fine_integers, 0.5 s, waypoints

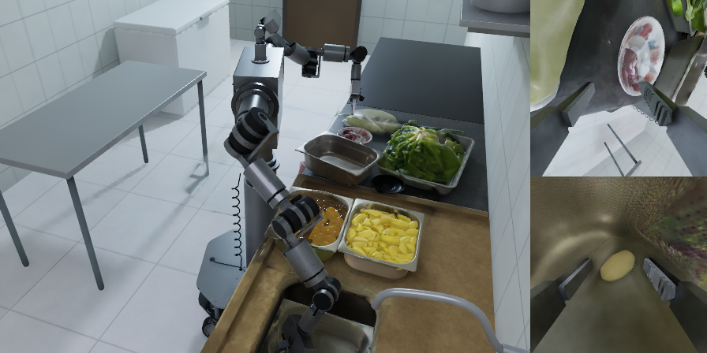R 174 -799 -154, -39 -15 -91, -35 94 0, 56. L 452 518 121, -3 -61 -79, -2 -79 61, 50. Base. Camera 203 -1727 1222, -8 82 -56, 100 10 0
17417,-79869,-15392,4859,-26688,1082,5618,45198,51793,12076,24846,-350,-232,4977,0,0,0

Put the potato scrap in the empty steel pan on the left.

17430,-79875,-15394,4837,-26703,1075,1330,45193,51788,12147,24830,-351,-232,5009,-1,-1,-3
